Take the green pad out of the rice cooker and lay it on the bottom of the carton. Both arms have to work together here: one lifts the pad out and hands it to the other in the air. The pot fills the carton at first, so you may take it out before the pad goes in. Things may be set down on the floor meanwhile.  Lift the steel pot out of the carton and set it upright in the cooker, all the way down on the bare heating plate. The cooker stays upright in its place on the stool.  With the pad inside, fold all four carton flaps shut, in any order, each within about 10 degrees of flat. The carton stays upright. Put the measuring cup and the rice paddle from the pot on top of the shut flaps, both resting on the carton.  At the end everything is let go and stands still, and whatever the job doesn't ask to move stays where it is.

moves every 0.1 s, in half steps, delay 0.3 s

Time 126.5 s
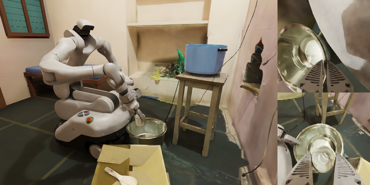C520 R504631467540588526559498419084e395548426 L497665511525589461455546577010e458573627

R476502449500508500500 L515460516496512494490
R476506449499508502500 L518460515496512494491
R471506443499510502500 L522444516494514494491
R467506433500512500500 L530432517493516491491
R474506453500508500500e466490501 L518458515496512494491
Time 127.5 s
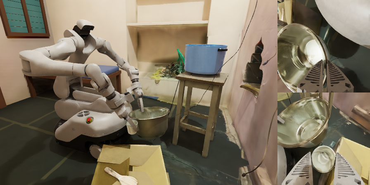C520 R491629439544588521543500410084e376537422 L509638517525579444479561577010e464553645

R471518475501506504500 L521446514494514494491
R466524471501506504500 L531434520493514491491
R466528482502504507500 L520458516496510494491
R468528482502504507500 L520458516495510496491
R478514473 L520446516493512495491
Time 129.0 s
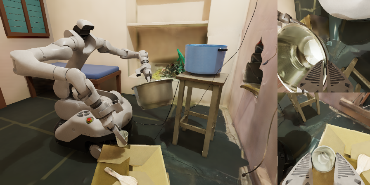C520 R480631417546587516531502405084e364538425 L525597527518567428509572569009e464529656

R490518486 L514448509498502499492e503506499
R490520481e497532514 L513438511496502501492e503510497
R488526481e496542518 L511428506495504502492
R493518489 L505452504
R495516485 L509444503
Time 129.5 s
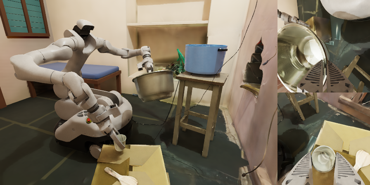C520 R477634412545588516531501405084e363543427 L527584529516566426511573567009e464528656

R492520480 L507436509497500503492e508494496
R490526481e501532515 L511424510e510490497
R492518487e500536517 L507448505
R499508497 L505446504499498502492
R499504497 L506438508501498504492
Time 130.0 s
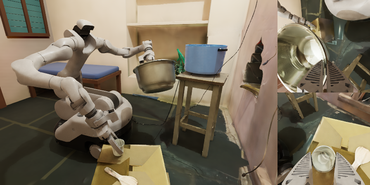C520 R475640408545588516531501405084e363549429 L529568532513564424511575565009e467525655

R498502495 L510422508499498504492
R498502493 L511442506
R498502495497502501522e501518509 L511442506497498501492
R499502497500502500522e502520511 L508436507498496506492e507458498
R502502507503500499514 L510422508498496506492e510450497
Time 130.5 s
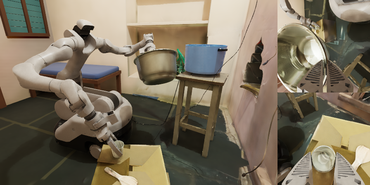C520 R475640408545588516530502405084e363553431 L530553533513564424510575565009e469520654

L513438511
L512436508
L508434507499498504492
L509418505e512460491
Re504514508 L506440502e503458497
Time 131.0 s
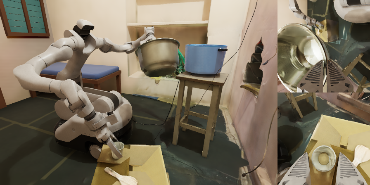C520 R475640407545588516530502405104e363555432 L532540535512564424506576565009e471513653

R491480497e494506506 L510438508498496499492
R482462498 L507438509497496503492
R466462494 L506436506
R461468497 L507430509499498504492e497432497
R448450498 L511420510e495426496
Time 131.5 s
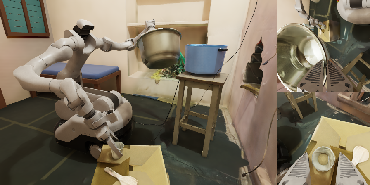C520 R474635406547587515530501405104e362555432 L533526536511564424503577564009e473505651

R433434497 L513406511495498496492
R418438496 L507404509495498496492
R414442497502500507500 L507416509496498499492
R442474501 L509410510496496499492
R471506504 L508408507
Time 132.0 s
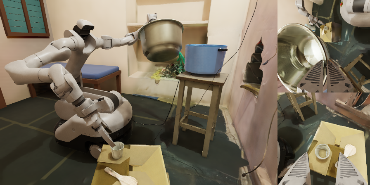C520 R464617403547587515530500405104e355549432 L534514537509565424499576565009e473491649

R489510500 L507410509497498497492
R494506500 L506408508495498496492
R494504498 L514410507495494496492
R494504498e492488497 L522420510496490499492
R494504498e492486497 L524428511497490501492
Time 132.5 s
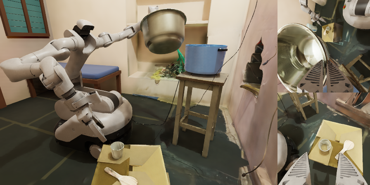C520 R458613404546588516530501405104e350547433 L537498540510564424496577564009e470475645

R497502497 L524426511498490499492
L538428512499484497492
L552436514498478499492
L560450517497476501492
L538466512497484501492
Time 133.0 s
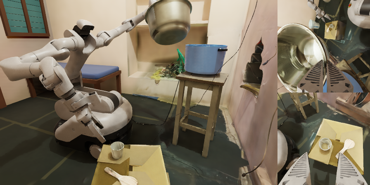C520 R456614404545588516530502405104e350546433 L543485543515564425490577563009e467462639

L545480512499482502492
L564486518501474503492e491474478
L570486518499470502492e490472475
L567480515498472499492
L569482514499472497492
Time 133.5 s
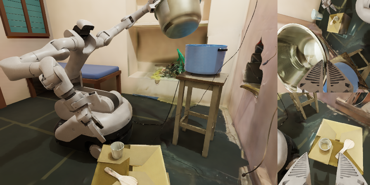C520 R457614404545588516530502405104e349546433 L556477546528564428479577560009e466456633

L570496518500472500492
Re496490499 L568498518500470500492
Re496488499 L572498519500470500492
R497504501 L566498517500472500492
L571498517499472502492
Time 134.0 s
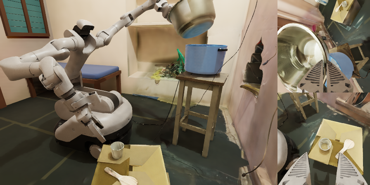C520 R457613404546588516530502405104e349545433 L575476550546564439463576553009e466451627

L570502518499472502492
L562504516500474500492
L544504514500482500492
L536502511501482503492
L535504508502478505492e504488453
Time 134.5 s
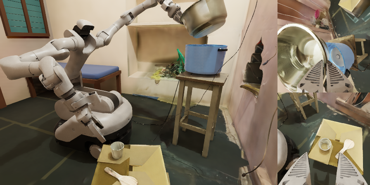C520 R457614404545588516530502405104e349544432 L589476553557565450453576544009e467449621

L530506506502480505492e503488450
L522502504503484503492
L516494502502488501492
L506502500502488505492
L500508500504486508492
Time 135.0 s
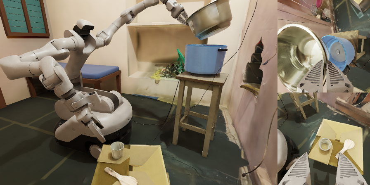C520 R457614404545588516530502405104e349544432 L598477555563567461444574537009e468447611

L497506497504486508492
L495506496503486510492
L494506498503486510492
L497504497502490505492
L499500497501494503492
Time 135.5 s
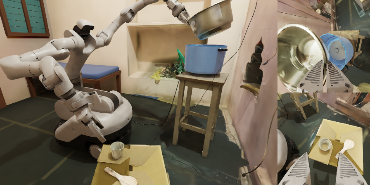C520 R457614404545588516530502405104e349544432 L598478554563572470437570534009e469446603

Le500500483
hold
L502496505
L503492503
L502498505
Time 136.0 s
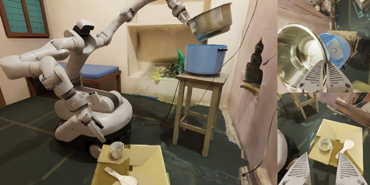C520 R457614404545588516530502405104e349544432 L597479553562574474433567532009e469446598

hold
hold
hold
hold
hold
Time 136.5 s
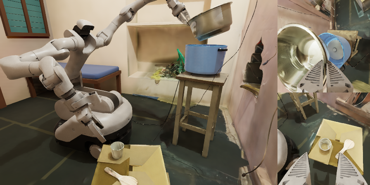C520 R457614404545588516530502405104e349544432 L597478553562574474433567531009e469446597

L489524496502494505492
L475550493502488511492
L471560492505486515492
L474556495505486515492
L480558495507490517492
L487562495506494519492
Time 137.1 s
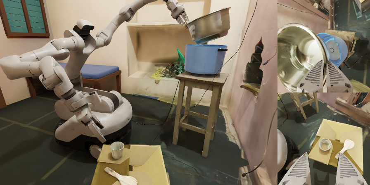C520 R457614404545588516530502405104e349544432 L595484552560577478428564528009e468445597

L499558497505496515492
L503556492504500512492
L504550495503500510492
L504548495503500510492
L501530496
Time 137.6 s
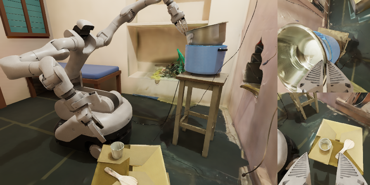C520 R457614404545588516530502405104e349544432 L592498552551585485419553526009e471449590

L501528496
L501528498
L502526501501500504492e506510483
L502512505e505512479
L501508498
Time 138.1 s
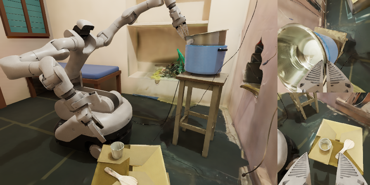C520 R457614404545588516530502405104e349544432 L593505550547587486417549527009e475453586

L497514497
L500516500501500503492
L503512503e507512486
L501516503
L501512498501500503492
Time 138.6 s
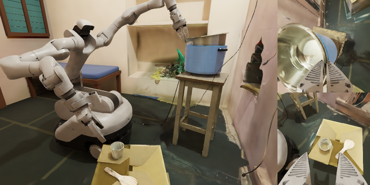C520 R457614404545588516530502405104e349544432 L594508550546588486416548527009e476454584

L499506497
L498510499
L497506497
L497506497
L496504499
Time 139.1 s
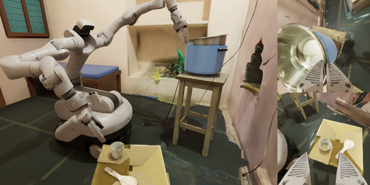C520 R457614404545588516530502405104e349544432 L594510551545588487416547526009e477456582

L496504499
L496504499
hold
hold
hold
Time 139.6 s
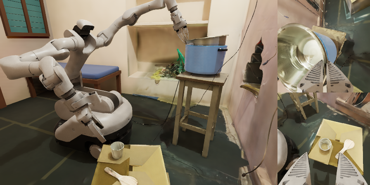C520 R457614404545588516530502405104e349544432 L594511551544589487415546527009e477456582

hold
L502498501501500498514
L502500501500500500506
L501500503500500500512
L497508501502500501506
L498508499502502501515
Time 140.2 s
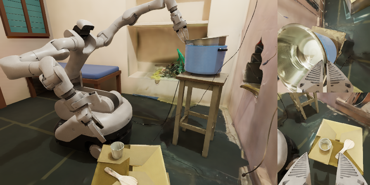C520 R457614404545588516530502405104e349544432 L594510551545588487416547526016e477456582

L501500504500500500512
L501500504500500500520
L499500502502500501515e500506487
L499492502502500501523e502508484
L498488493500502500516
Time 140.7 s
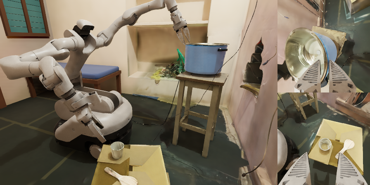C520 R457614404545588516530502405104e349544432 L594511550544589487416546527036e476456582

L483458500498500495509
L466424507497500490500
L453400519495500485500
L446402527495500485500
L439428535496500488500
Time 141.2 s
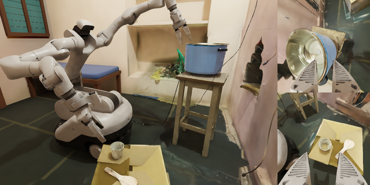C520 R457614404545588516530502405104e349544432 L592506551546588487416547527058e474453584

L440454538497500490500
L447470536496500492500
L467478522498500495500
L474484518
L474490520499500496500
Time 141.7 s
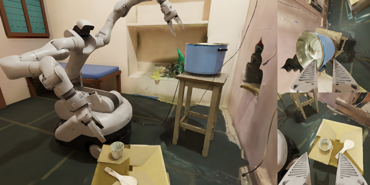C520 R457614404545588516530502405104e349544432 L579491558553583485421555526058e456438600

L476490519
L478488515
L483492513497500497500e482498532
L488494511e485500531
L489494507
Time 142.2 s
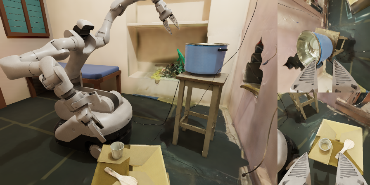C520 R457614404545588516530502405104e349544432 L571489563555582484422557525058e447434609

L492494506
L492494506
L491496507
L491498507501500498500
L494498504
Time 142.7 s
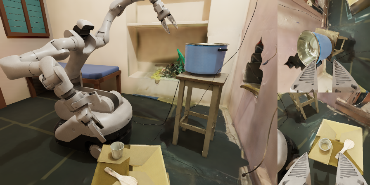C520 R457614404545588516530502405104e349544432 L569488565556581483423559525058e444434613

hold
Le500502511
Le500502511
L498504499
hold
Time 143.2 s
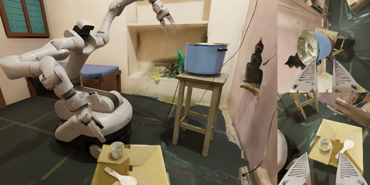C520 R457614404545588516530502405104e349544432 L568487567557580483424559525058e442434615

hold
hold
hold
hold
hold
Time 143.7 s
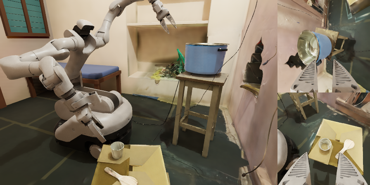C520 R457614404545588516530502405104e349544432 L568487567557581483423559525058e443434616

hold
hold
hold
hold
hold
